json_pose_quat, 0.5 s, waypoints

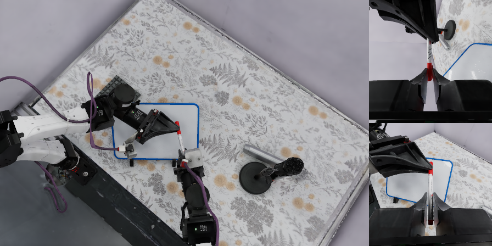R 253 -17 202, 60 77 -20, 78 -62 -4, 9. L 288 47 205, 14 -97 -20, -21 17 -96, 13. Camera 112 -133 1086, 23 18 -96, 63 -78 0
{"right": {"position": [0.253, -0.017, 0.202], "rotation": [0.288, -0.703, -0.328, -0.561], "gripper": 0.009}, "left": {"position": [0.288, 0.047, 0.205], "rotation": [0.013, 0.129, -0.765, 0.631], "gripper": 0.013}}

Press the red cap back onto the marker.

{"right": {"position": [0.258, -0.010, 0.213], "rotation": [0.285, -0.700, -0.321, -0.571], "gripper": 0.000}, "left": {"position": [0.278, 0.042, 0.210], "rotation": [0.030, 0.107, -0.762, 0.638], "gripper": 0.000}}
